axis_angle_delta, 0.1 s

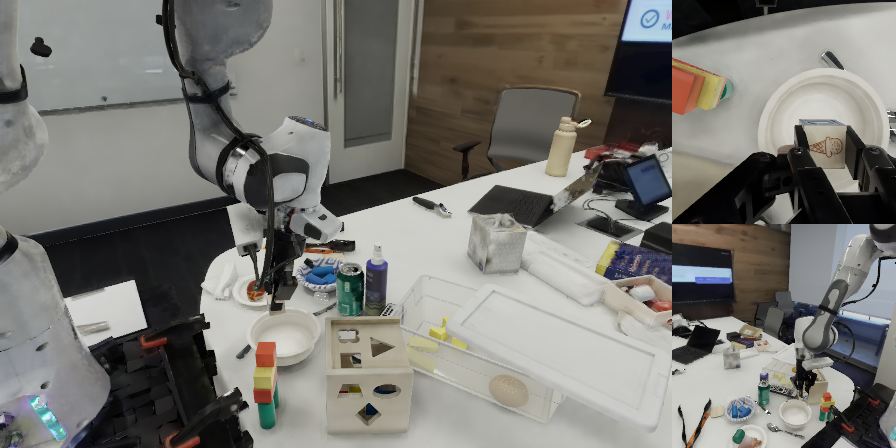R 358 98 162, -20 11 -97, 20 98 6, 29. Camera 131 -511 636, 46 77 -44, 86 -52 -1

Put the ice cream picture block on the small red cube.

position: -3.8 -5.1 3.9; rotation: -0.32 0.03 -0.95 9.2; gripper: 0.0
